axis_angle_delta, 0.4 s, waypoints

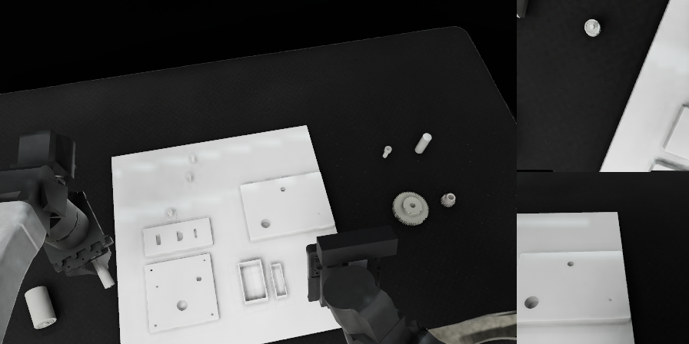R 310 -151 81, 86 -5 -50, -6 -100 0, 49. L 377 195 89, 13 4 -99, 31 -95 0, 12. Camera 145 -1 763, 44 -10 -89, -22 -98 0

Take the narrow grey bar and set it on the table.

right position: 0.2 -10.9 -0.1; rotation: 0.16 0.93 -0.33 14.2; gripper: 4.9
left position: -0.3 5.6 -3.2; rotation: -0.36 0.89 -0.29 11.8; gripper: 0.0
